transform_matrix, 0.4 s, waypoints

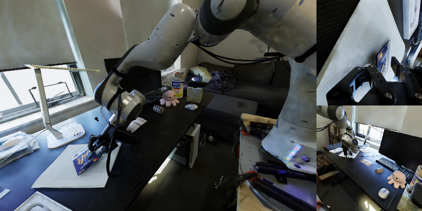R 672 383 35, 29 69 -66, 18 64 75, 36. Camera 215 531 452, 50 -75 -44, -84 -54 -5
matrix: -0.940 0.183 0.288 0.672 0.336 0.639 0.691 0.383 -0.058 0.747 -0.662 0.035; gripper: 0.036

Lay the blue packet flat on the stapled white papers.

matrix: -0.943 0.175 0.282 0.653 0.327 0.631 0.703 0.342 -0.055 0.756 -0.652 0.108; gripper: 0.035
